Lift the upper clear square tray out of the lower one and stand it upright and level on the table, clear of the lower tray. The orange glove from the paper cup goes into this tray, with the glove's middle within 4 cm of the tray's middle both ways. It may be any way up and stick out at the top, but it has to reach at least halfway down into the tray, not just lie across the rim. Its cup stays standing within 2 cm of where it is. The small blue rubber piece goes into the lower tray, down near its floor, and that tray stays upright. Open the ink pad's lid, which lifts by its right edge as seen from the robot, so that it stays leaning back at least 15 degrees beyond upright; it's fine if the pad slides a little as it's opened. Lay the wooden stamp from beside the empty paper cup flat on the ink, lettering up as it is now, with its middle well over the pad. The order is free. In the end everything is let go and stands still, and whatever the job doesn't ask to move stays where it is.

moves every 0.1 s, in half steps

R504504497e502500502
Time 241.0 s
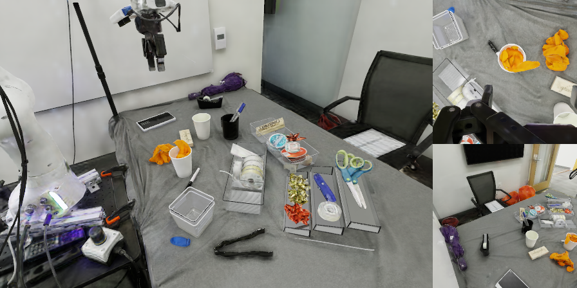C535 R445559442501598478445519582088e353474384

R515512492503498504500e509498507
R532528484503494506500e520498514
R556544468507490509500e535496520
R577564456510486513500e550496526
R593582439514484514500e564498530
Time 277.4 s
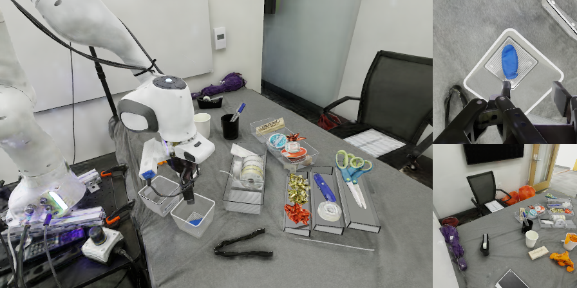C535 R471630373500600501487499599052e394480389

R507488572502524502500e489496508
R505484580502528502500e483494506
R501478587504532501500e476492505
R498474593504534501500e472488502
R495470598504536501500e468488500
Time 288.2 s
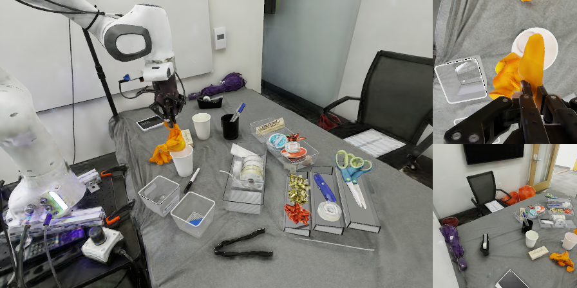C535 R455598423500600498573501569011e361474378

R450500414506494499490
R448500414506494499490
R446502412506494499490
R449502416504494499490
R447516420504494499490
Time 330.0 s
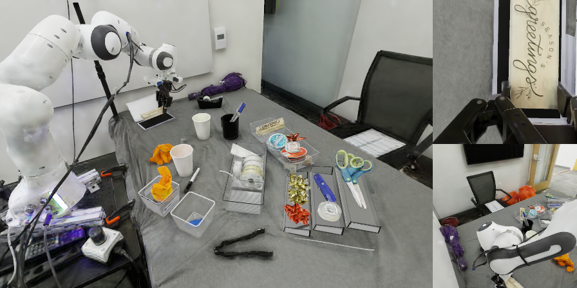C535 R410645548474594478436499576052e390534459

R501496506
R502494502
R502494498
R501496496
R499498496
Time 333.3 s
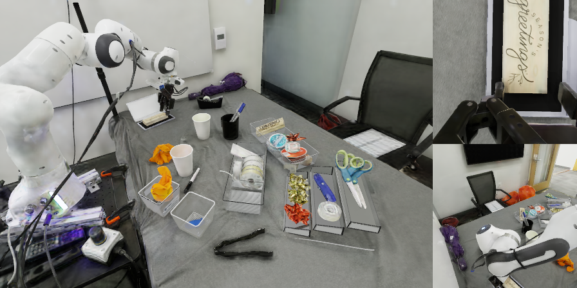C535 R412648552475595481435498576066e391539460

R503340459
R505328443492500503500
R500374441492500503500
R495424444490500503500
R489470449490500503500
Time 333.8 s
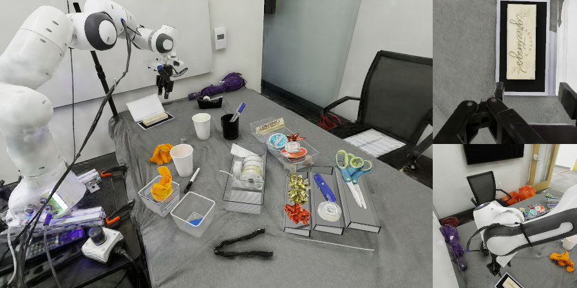C535 R415624551474595483436497577066e390525456

R486494455490500503500
R487500461492500501500
R487494465492500501500
R490490471
R493490477
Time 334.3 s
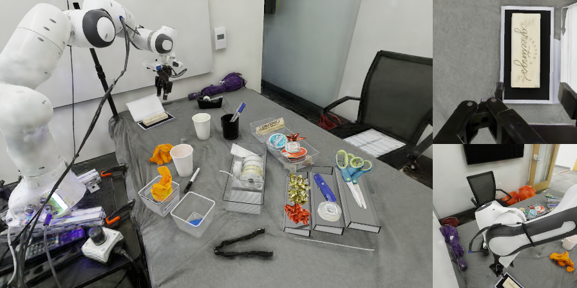C535 R413625547474594480436498577066e390523455

R496494482
R496498488
R499502494
R502504500
R502504502
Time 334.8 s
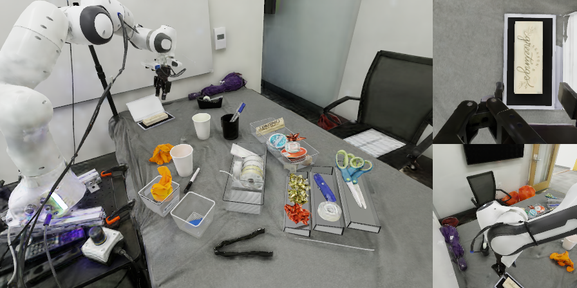C535 R412623545473594479436499577066e390520454

R504504503
R503504504
R503504506
R503502506
R503502506
R503502506
R503502506
R503502506
R503502506
R503504504
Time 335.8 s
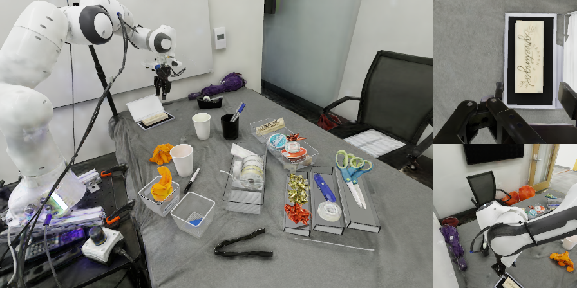C535 R413623545474594479436499576066e390521454

R503504504
R500504502
hold
hold
hold
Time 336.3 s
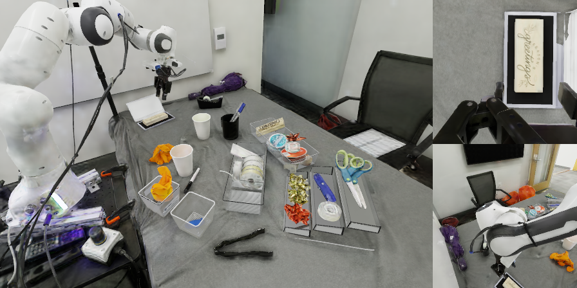C535 R413624545474594479436500577066e390521455

hold
hold
hold
hold
hold
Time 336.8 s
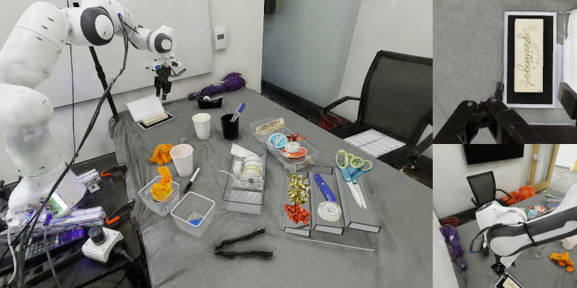C535 R413624545474594479436500577066e390521455

done
